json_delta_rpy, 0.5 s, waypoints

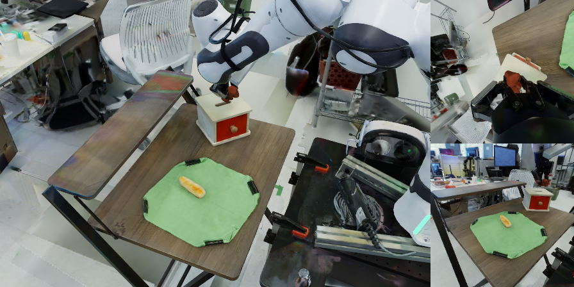R 623 -163 177, -6 -37 -93, 17 91 -38, 41. Camera 204 800 874, 33 -67 -66, -90 -44 0

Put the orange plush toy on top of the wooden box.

{"arm": {"position": {"x": 20.9, "y": -4.5, "z": -35.4}, "rotation": {"roll": -0.1, "pitch": 0.3, "yaw": -5.5}, "grip": 0.01}}
